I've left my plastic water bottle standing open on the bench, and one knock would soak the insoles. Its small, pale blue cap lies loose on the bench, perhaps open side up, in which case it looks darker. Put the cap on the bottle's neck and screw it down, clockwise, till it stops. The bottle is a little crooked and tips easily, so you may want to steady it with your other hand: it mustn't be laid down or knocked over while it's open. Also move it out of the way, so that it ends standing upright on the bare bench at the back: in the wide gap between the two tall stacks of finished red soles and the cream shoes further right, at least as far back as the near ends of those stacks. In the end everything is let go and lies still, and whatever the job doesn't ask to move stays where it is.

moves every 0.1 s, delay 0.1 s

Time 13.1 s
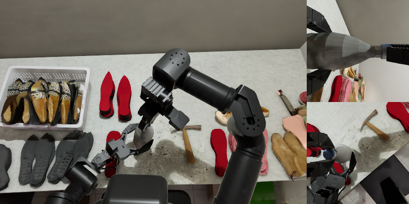C566 R492718324487599498437490423030e564658304 L494753328577518561561507421086e393745221

R500506500
R499508500
R499505500499508500490
R500503500498516500490
R501503499497518500490
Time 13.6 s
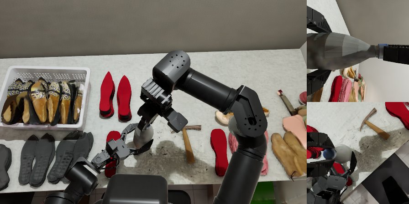C566 R492719324487599499431490428030e566657304 L494753328577518561561507421086e393745221

R502503499497519500490
R502503499497519499490
R502502499498518499490
R501502500497522499490
R501501500496527500490
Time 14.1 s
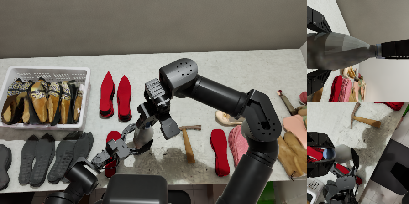C566 R492720324487599498410488458030e574655300 L494753328577518561561507421086e393745221

R502501499497528500490
R502500499497527499490
R502500499496527499490
R501501500496527500490
R502501500497527500490
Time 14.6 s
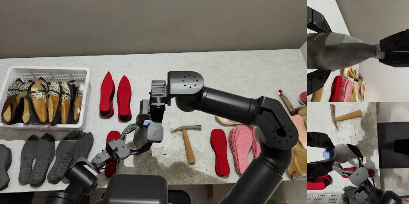C566 R492721324487599498401487503030e581652296 L494753328577518561561507421086e393745221

R502501499497528499490
R502501499498516499490e503502499
R502501500500503499490e502506502
hold
hold
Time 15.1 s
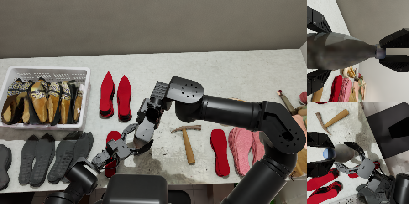C566 R492721324487599499408488536030e583650293 L494753328577518561561507421086e393745221

hold
R501501500498516500490
R501501500496532500490
R501501499496535499490
R501501499495535498490
R500500499495535498490e484502510
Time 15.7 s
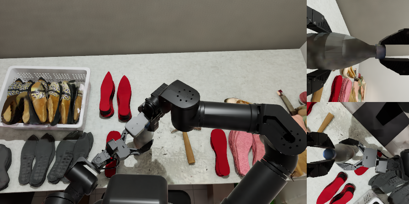C566 R492721324486599498432491573030e581648294 L494753328577518561561507421086e393745221

R500500499496535498490e480509514
R498500498495535500490
R497500498495534500490
R496500498495534500490
R495500498495535500490
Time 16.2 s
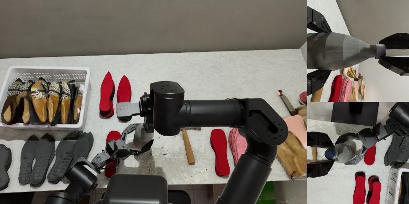C566 R493721324487599500491499600031e571651300 L494753328577518561561507421086e393745221

R497499499496525500490e485476495
R499499498497517499490e490482496
R501499499498508499490e495490497
hold
hold
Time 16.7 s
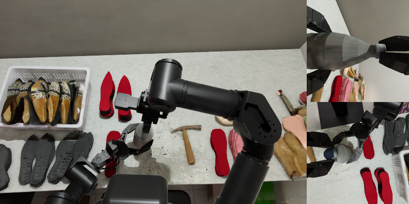C566 R492721324486599499517503599031e565646300 L494753328577518561561507421086e393745221

hold
hold
R500500499500500500524
R500500499500500500524
R500500500500500500522
R499500501500500500510
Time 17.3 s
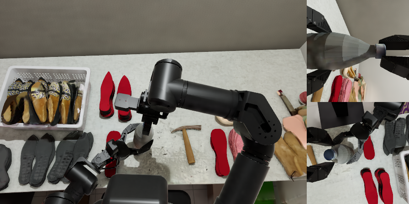C566 R492721323487599499517504599048e565646300 L494753328577518561561507421086e393745221

hold
hold
hold
hold
R504489500500500500516
R508479499500500500516
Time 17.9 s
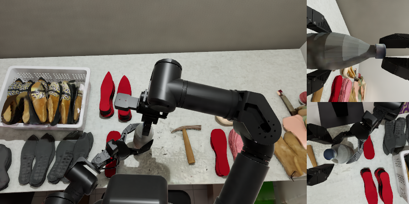C566 R492720323487599498516504599055e566645299 L494753328577518561561507421086e393745221

R519478499501500501512
R530483498501500500505e529486482
R525490498e523487484
R525492498 L503487507
R532493496 L506475514
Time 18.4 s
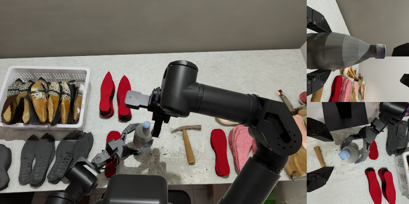C566 R501713322487599498516504599069e573641294 L494753328577518561561507421086e393745221

R534492496 L507465517
R534492495e532497477 L509472523502498499490
R535492495e532497474 L511481529502497499490
R535493495 L513487528501498500490
R519496497 L513492530500497500490
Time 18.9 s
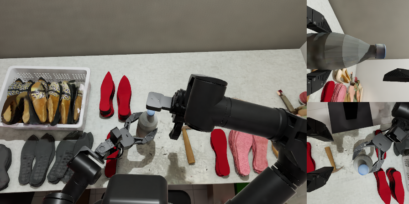C566 R519709318487599498516504599069e588640284 L499742339576518563563507422086e399749233

R505499500 L514495533500496500490
Re501488490 L515499533501497500490
Re501485488 L510499522
R503499502 L510499522500498499490
L513499529500496499490
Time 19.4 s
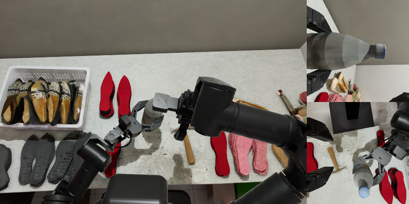C566 R522708318487599498516504599069e592637279 L505741354572518567567507426086e408752246

L515498534500496500490
Re499484487 L510499522e504496524
Re498481484 L509499523500498500490e502495525
R503499501 L512502529501497500490
L515500533501497500490
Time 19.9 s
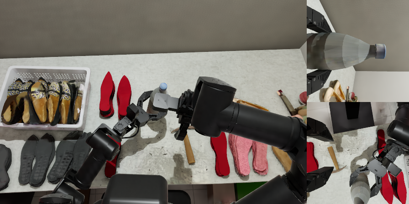C566 R523708318487599499516503599069e591634276 L511742368568519571571507430086e415751257

L514506529500498500490e510493526
Re497486488 L510511525e504492523
Re497484487 L508513520500499500490
R502499501 L505514513
L505511507e497495509
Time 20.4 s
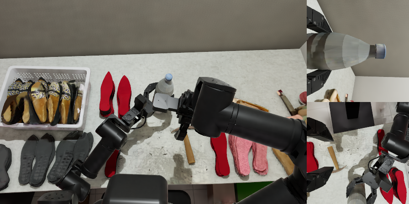C566 R523708318487599499516503599069e590630273 L517746380566518573573507432086e420749267

L503511505e492495510
Re497490491 L502509505
Re497489490 L502507503
R502499501 L501503502
L502502501e493496507
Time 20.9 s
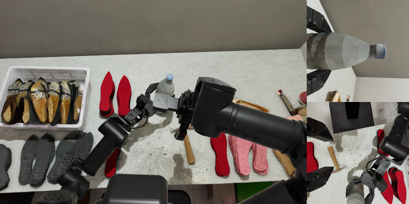C566 R522708318487599499516503599069e589628271 L518752382565519573573507433086e419747270

L502503501e492495508
L500507501
L500506501
Re498494494 L500503501
Re498494495 L500502501
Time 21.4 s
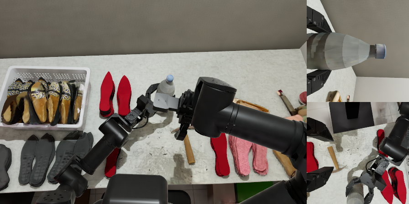C566 R522708318487599499516504599069e589628271 L519753383566518573573507432086e418746272

hold
hold
hold
hold
hold
hold
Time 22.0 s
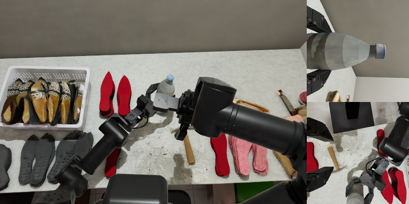C566 R523708318487599499516503599069e589626270 L519753383566518573573507432086e418746272

hold
L500501500500500501524
L500501500500500501524
L500501500500500500521
L500501499500500500511
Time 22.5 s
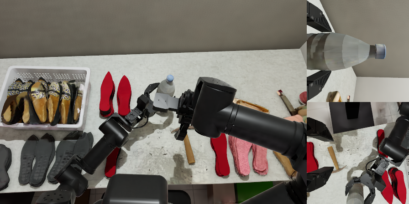C566 R522708318487599499516503599069e589626270 L519753383566518573573508432102e418746272

hold
hold
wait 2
L490498488
L480495477
L483496482
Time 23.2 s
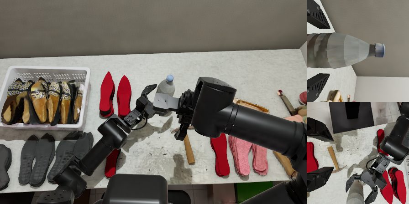C566 R522708318487599499516503599069e589626270 L516753380566518573573508432108e415747270

L485494484
L484494482
L483495482
L491496489
L492497492
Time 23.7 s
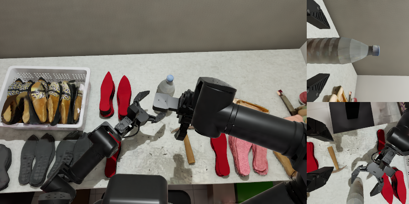C566 R522708318487599499516503599069e589626270 L508751371566518573573508432108e406748262

L491497492
L490498492
L492497493
L494498495
L494498496
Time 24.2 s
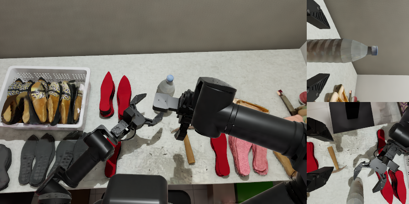C566 R522708318487599499516503599069e589626270 L505750367566518573573508432108e401747259

L494498495
L494498495
L495498496
L497499499
L498499501
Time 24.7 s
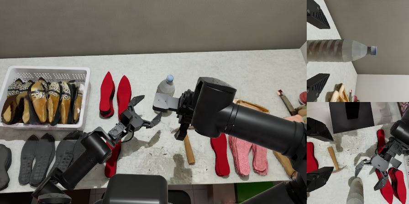C566 R522708318487599499516503599069e589626270 L503749364566518573573508432108e399747257

L498499501
hold
hold
hold
hold
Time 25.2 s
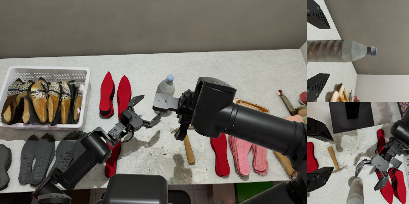C566 R522708318487599499516503599069e589626270 L502749364566518573573508432108e399747256

hold
hold
hold
hold
hold
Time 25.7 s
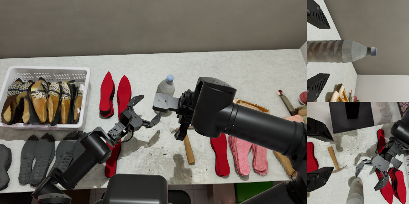C566 R522708318487599499516503599069e589626270 L502749365566518573573508432108e399747256

hold
hold
hold
hold
hold
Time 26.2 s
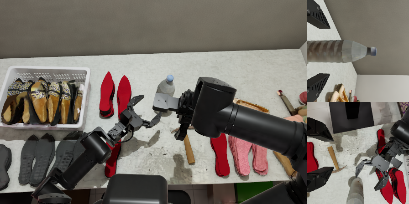C566 R522708318487599499516503599069e589626270 L502749365566518573573508432108e399747256

done
